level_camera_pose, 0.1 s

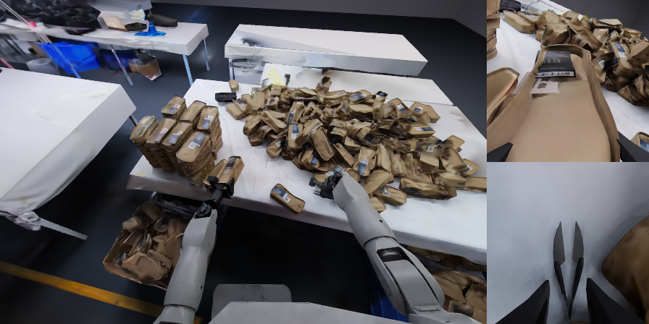R 459 901 441, 3 99 15, 43 -15 89, 33. L -78 761 449, 39 16 91, 87 -38 -31, 61. Base. Camera 926, 0 80 60, 100 0 0
R615725360503599515543485589033 L480690362539516591587462469061 B500500500

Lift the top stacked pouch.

R615726360503599515543485589032 L481690362539516591587462469020
